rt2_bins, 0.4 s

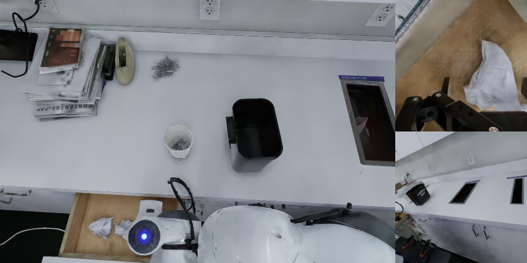R 318 557 -139, 13 12 -98, -67 74 0, 88. Camera 227 397 792, 45 0 -89, 1 -100 0

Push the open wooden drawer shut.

0 117 127 200 129 128 117 116
